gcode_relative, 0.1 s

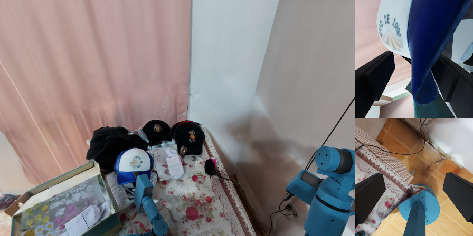R 388 -421 219, 26 0 -97, -66 -73 -17, 72. L 608 224 85, 84 52 -14, -29 23 -93, 44. Base. Camera 55 -1 804, 84 1 -54, 0 -100 -1

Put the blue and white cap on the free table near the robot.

T2 G91 G1 X-0.1 Y-0.6 Z-0.1 A0.0 B0.0 C0.0 S0.0
